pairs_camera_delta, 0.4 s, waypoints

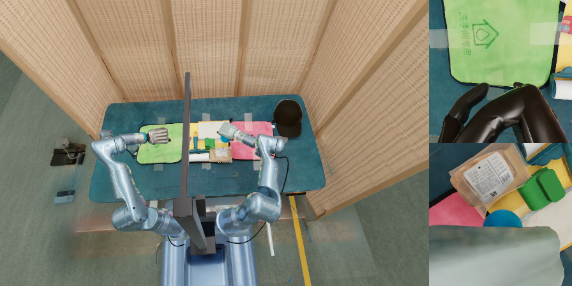R 71 -35 1351, -4 48 88, -85 -48 22, 53, tips -14 94 118, -26 138 138, -35 86 99, -47 84 79, -64 80 72. L -297 -26 1251, -19 33 93, 98 3 19, 29, tips 26 95 109, 50 125 129, 46 83 83, 57 81 65, 70 83 52. Camera 1265, 0 -49 -87

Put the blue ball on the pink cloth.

R: position x=-10 y=+21 z=+46 rotation rx=-0.5 ry=-0.2 rz=-1.2 grip=-15 thumb thumb_x=+0 thumb_y=+0 thumb_z=+0 | L: position x=+0 y=+0 z=+0 rotation rx=+0.1 ry=+0.0 rz=+0.0 grip=+6 thumb thumb_x=+0 thumb_y=+0 thumb_z=+0 index index_x=+0 index_y=-1 index_z=+0
